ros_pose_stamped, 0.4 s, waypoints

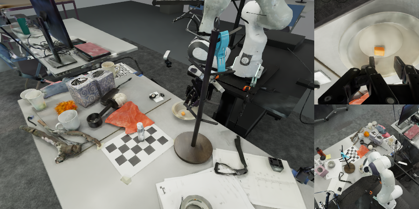R 473 -83 60, 37 -19 -91, 49 87 2, 37. Camera 1091 308 657, -55 -54 -64, -71 71 0
pose: {position: {x: 0.4728, y: -0.0829, z: 0.0603}, orientation: {x: 0.249, y: 0.945, z: -0.046, w: 0.206}}
gripper: {position: 0.0369}

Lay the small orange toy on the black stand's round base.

pose: {position: {x: 0.4869, y: -0.0943, z: 0.0223}, orientation: {x: 0.263, y: 0.940, z: -0.059, w: 0.208}}
